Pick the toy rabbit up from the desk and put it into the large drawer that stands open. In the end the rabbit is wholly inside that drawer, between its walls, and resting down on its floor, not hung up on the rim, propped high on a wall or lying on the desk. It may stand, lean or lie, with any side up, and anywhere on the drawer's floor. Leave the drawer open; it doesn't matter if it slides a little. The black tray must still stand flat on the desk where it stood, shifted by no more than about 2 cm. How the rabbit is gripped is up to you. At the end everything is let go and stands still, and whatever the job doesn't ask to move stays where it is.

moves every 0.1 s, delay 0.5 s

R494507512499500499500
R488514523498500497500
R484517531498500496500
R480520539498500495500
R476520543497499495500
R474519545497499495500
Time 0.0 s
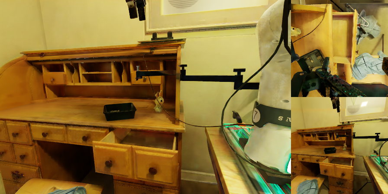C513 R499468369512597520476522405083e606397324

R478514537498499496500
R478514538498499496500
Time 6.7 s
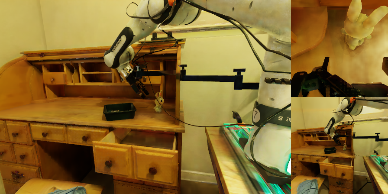C513 R505547468560578485475501403083e531451389

R517506489498506492500
R516502488498506492500
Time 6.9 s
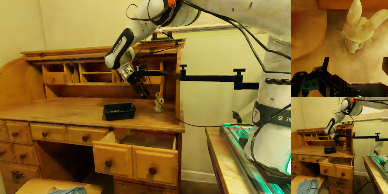C513 R508549467563576483473500404083e531453389

R512502490499506494500
R511500492500505494500
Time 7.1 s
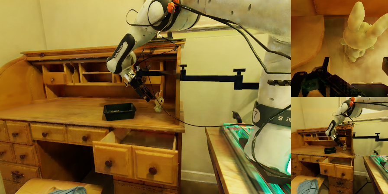C513 R512552466565573480471499404083e531455390

R510498494501505494500
R509497494501504494500
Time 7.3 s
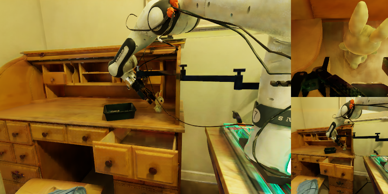C513 R517555464568569476469497405083e531459392

R508497495501504495500
R507497495501504495500
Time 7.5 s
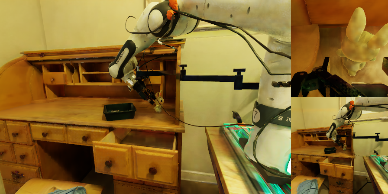C513 R520555463571565473467496406083e531460392

R507497495501504495500
R507498495502503495500
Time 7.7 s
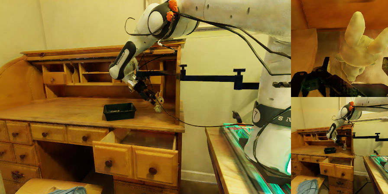C513 R522555461572563471466495406083e531461392

R505499497502503496500
R503500498502502497500
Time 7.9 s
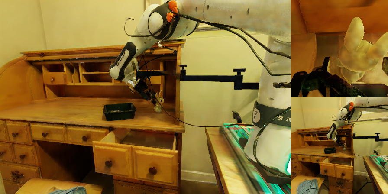C513 R523554461573561469465495407083e531461392

R501500498503502498500
R500501499503502498500
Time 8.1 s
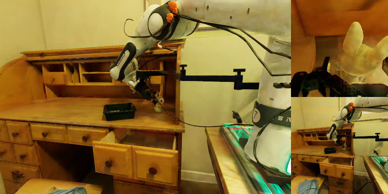C513 R524554460574559468464495407083e531462392

R499501499503502499500
R499501499503502499500
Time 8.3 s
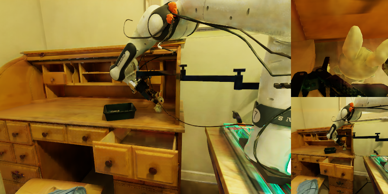C513 R525553459575557467463495407083e531462392

hold
hold
